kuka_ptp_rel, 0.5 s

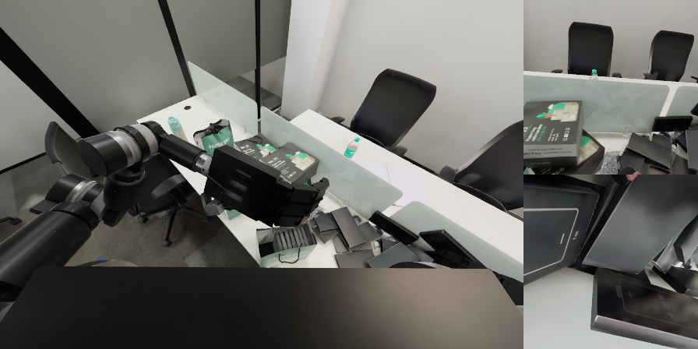R joints 62 -28 -79 -38 -19 -107 23, 155 -731 193, -7 66 -75, 100 9 -1, 102, tips -35 87 165, 25 196 216, 23 222 191, 23 241 161. L joints 21 86 124 104 68 70 79, 359 -23 542, -25 -29 -92, -19 95 -25, 103, tips -30 -94 162, 21 -203 203, 17 -228 178, 16 -246 147. Torso joints 15. Base. Camera 113 1 947, 59 0 -81, 1 -100 0

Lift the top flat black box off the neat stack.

R: PTP_REL {A1 1.10, A2 -0.42, A3 -0.48, A4 0.75, A5 -0.76, A6 -0.26, A7 -0.22}
L: GRIP(102.2)
